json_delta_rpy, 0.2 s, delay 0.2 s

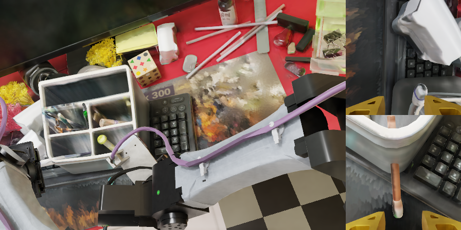R 190 193 76, 69 19 -70, 39 -91 13, 25. L 235 416 143, 44 28 -86, 90 -8 43, 27. Camera -110 45 735, 53 11 -84, -21 -94 -26

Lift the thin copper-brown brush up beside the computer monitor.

{"right": {"grip": 0.25}, "left": {"position": {"x": 0.6, "y": -0.1, "z": -0.1}, "rotation": {"roll": 0.0, "pitch": -0.2, "yaw": -0.1}, "grip": 0.28}}
